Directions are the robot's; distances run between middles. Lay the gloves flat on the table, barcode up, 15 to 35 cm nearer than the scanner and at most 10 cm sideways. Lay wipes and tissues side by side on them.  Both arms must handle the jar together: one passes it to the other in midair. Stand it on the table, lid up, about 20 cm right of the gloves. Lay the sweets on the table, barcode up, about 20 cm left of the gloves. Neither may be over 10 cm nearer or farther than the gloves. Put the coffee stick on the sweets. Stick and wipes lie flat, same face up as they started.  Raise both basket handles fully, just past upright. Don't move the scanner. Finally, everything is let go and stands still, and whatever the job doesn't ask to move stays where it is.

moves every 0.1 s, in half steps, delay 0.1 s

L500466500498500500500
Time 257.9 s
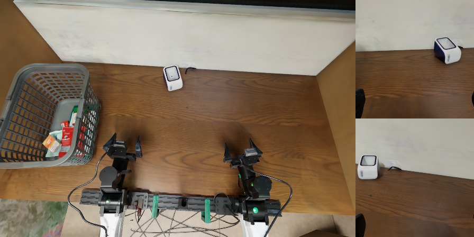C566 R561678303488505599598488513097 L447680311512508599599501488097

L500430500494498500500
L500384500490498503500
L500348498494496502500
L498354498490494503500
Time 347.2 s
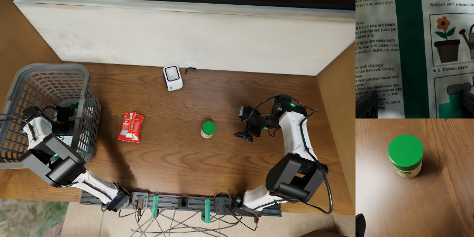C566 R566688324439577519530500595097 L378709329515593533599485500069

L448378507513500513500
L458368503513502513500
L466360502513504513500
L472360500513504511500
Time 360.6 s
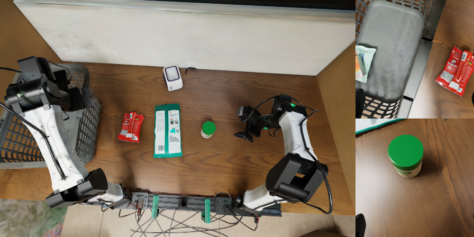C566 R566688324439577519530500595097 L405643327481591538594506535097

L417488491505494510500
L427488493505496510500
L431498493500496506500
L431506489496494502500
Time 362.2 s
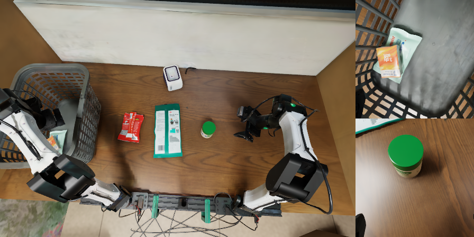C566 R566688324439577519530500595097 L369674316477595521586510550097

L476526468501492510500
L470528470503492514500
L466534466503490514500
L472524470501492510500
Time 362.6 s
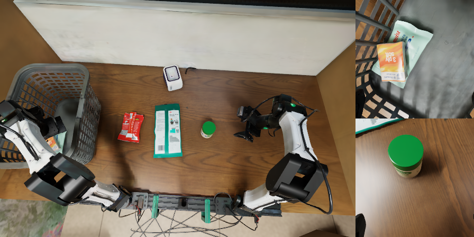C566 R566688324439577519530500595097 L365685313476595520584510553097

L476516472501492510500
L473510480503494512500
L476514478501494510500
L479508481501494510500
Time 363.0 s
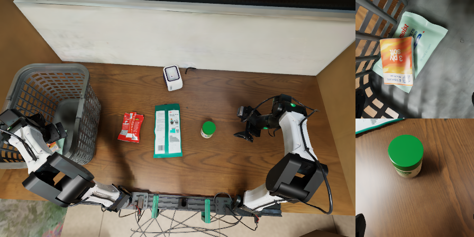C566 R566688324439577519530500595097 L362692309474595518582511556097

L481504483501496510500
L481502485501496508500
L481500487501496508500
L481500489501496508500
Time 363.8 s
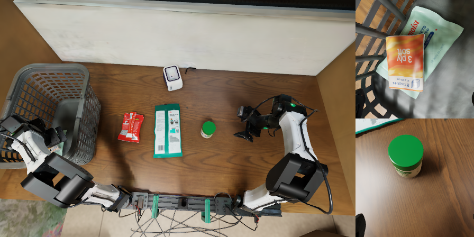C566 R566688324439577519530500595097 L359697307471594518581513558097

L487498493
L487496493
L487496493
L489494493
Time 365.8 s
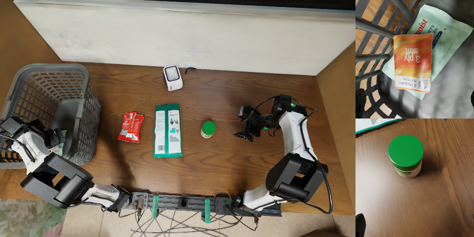C566 R566688324439577519530500595097 L358698305469594517579516559094

L500496500500500500492
L500496500500500500492
L500498502500500500492
L500496502500500500492
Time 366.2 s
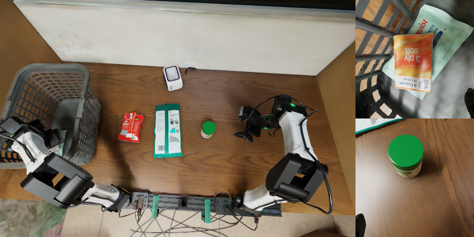C566 R566688324439577519530500595097 L358698305469594517579516559082

L500498500500500500494
hold
hold
hold
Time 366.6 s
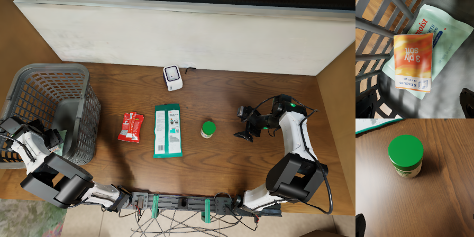C566 R566688324439577519530500595097 L358698305469594517579515559075

hold
L488522505500496500500
L481544509502494500500
L477562510500492500500
L488570501496492494500
L498572494493494490500
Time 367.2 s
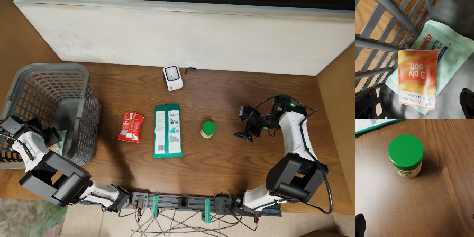C566 R566688324439577519530500595097 L354700308465592519578517561075

L498564496495496492500
L498562496495496492500
L501560492495496492500
L503556492495496492500
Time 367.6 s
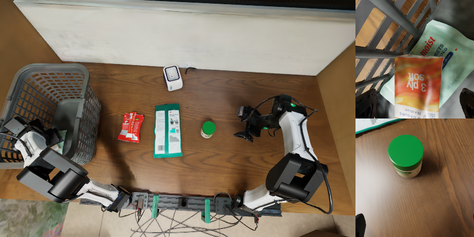C566 R566688324439577519530500595097 L352705309465592519577517561075

L503554492495496492500
L504552494495498492500
L503554492495498490500
L505550492495498492500
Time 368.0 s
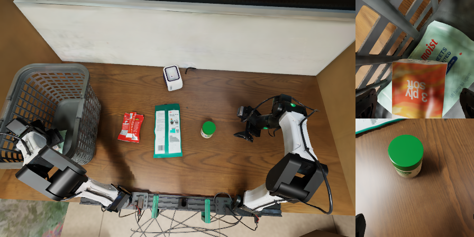C566 R566688324439577519530500595097 L351708310465592519577516562075

L507544491495498492500
L509538491495498492500
L509538491495498492500
L509538491495498492500
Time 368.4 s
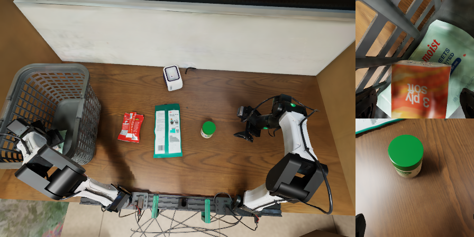C566 R566688324439577519530500595097 L350709310465592519577516562075

L509538491495498492500
L509530491496498494500
L506516494
L502508496
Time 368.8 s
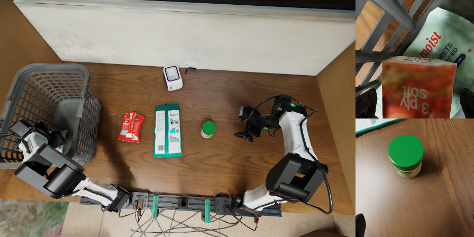C566 R566688324439577519530500595097 L351713309468593517577515562075

L502506498
L502504498
hold
L500502498498500498495
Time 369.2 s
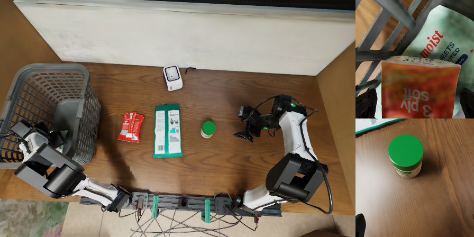C566 R566688324439577519530500595097 L352713309468593517577515562075

L500502500500500500495
L500500500500500500492
L500498500500500500492
L498498500500500500492
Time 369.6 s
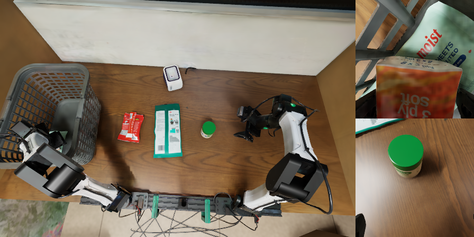C566 R566688324439577519530500595097 L352714308468593516577515562066

L498498500500500500492
L498498500500500500492
L498496500500500500492
L498498500500500500492
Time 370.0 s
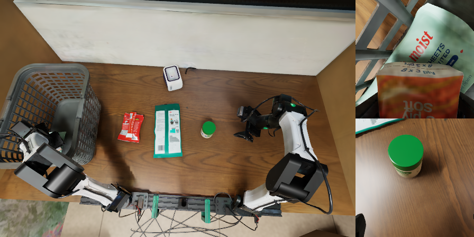C566 R566688324439577519530500595097 L352714308469593516577515562054

L498496500500500500492
L498496500500500500492
L498496500500500502492
L496496502500500502492
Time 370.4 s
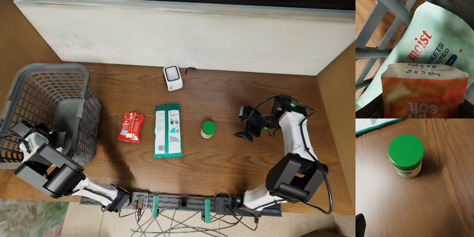C566 R566688324439577519530500595097 L352714308469594516577515562047

L496496500500500502495
L496496502500500502495
L496496500500500502506
L496496500
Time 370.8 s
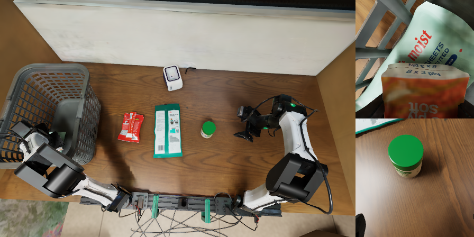C566 R566688324439577519530500595097 L352714308469594516577515562046

L496496502
L496496502
L496496500
L496496502
L496496502
L498496502
L498496502
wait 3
L498486504
L496472504
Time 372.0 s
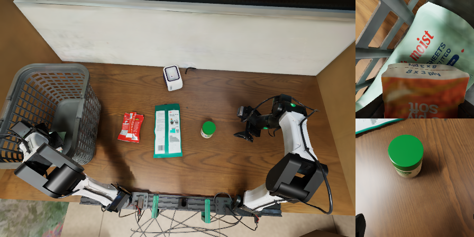C566 R566688324439577519530500595097 L352714308468594516577516562046

L498450504
L500434504
L505414508504506502500
L509394511506508504500
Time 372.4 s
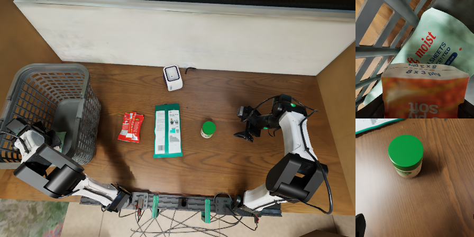C566 R566688324439577519530500595097 L352709308471595513577515562046

L523368519509522507500
L536352528511536509500
L548342533513546509500
L557342540513552507500
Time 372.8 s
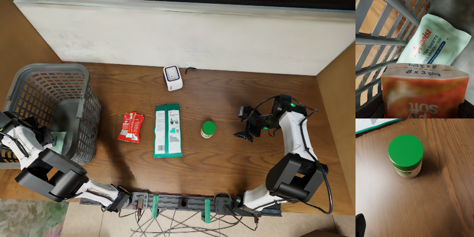C566 R566688324439577519530500595097 L354692307472595513581516556046

L565346544512556505500
L567348544514556503500
L573356541514556503500
L575366541514556503500
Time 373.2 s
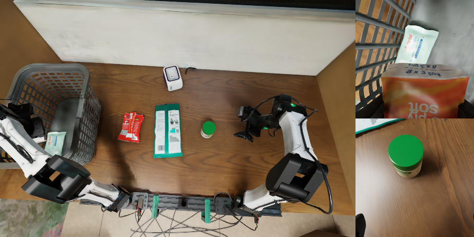C566 R566688324439577519530500595097 L362669310476595520592516536046

L583390541514558505500
L585410542514558507500
L597432538515556509500
L604434531519556513500
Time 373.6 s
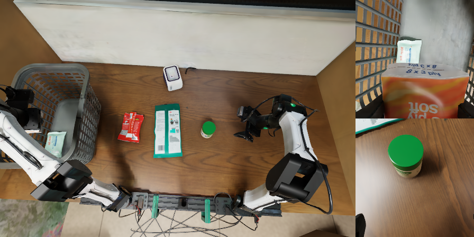C566 R566688324439577519530500595097 L372651314478593529597519513046

L614440521519552511500
L617448512518550507500
L601468511512542503500
L599488510506540498500
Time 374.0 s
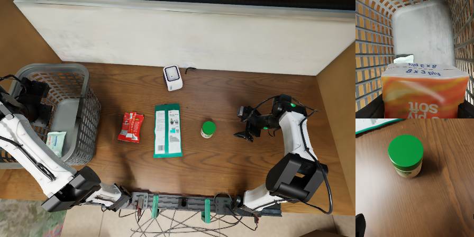C566 R566688324439577519530500595097 L386641317478589541596527492046

L605500509502540494500
L607502505501538492500
L610504501501536492500
L612508497499536490500
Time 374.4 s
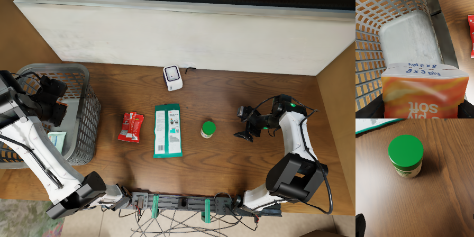C566 R566688324439577519530500595097 L398640319485588544593528476046

L616512496499536490500
L586510494499526490500
L586516492497526490500
L594524492495528488500
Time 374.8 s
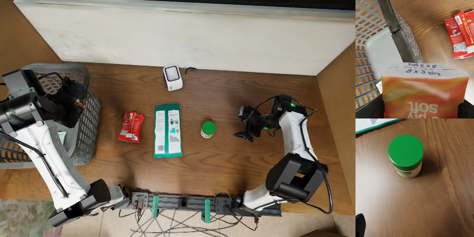C566 R566688324439577519530500595097 L411641319492589545589527462046

L608530491493532486500
L582520491495524488500
L581522489493522488500
L589530488489526489500
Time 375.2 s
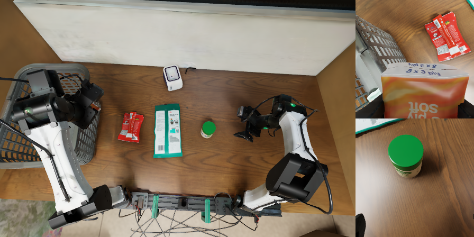C566 R566688324439577519530500595097 L423644320500591542583524449046

L601538485485530487500
L573528483489520489500
L569532481493518490500
L577540481495522492500
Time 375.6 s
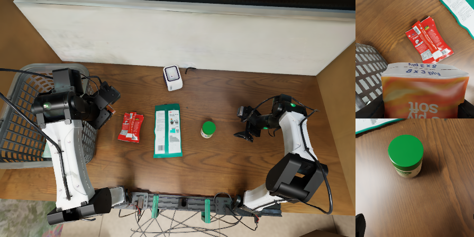C566 R566688324439577519530500595097 L434648320507593536576519437046

L589546482495528492500
L587550482495528492500
L585554482496528494500
L583558481496528494500
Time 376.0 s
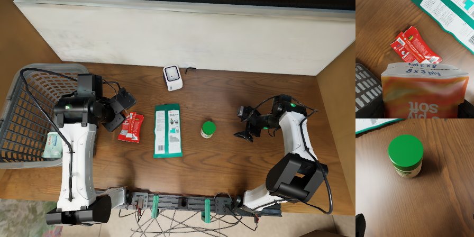C566 R566688324439577519530500595097 L446655320513593534566517427046

L577560479496528494500
L573564477496528494500
L571566475496528494500
L569570475496530494500
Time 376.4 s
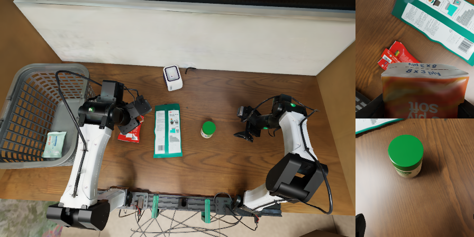C566 R566688324439577519530500595097 L458665321518593531554517418046

L566572474496532494500
L566574474496532494500
L550554473496526494500
L548556471496526494500
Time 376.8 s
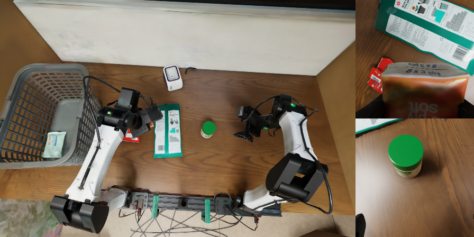C566 R566688324439577519530500595097 L466676321521594528543517411046

L552564474496530494500
L562580470494534494500
L550566471492528495500
L548572469488528495500
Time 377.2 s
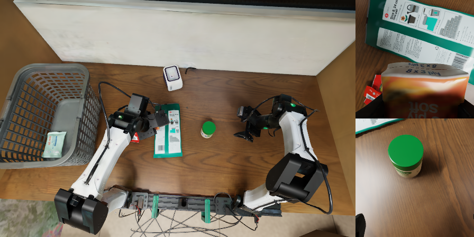C566 R566688324439577519530500595097 L473684321524593528532520407046

L552578471490530495500
L560590468488534495500
L548574465488528495500
L546574465488530495500
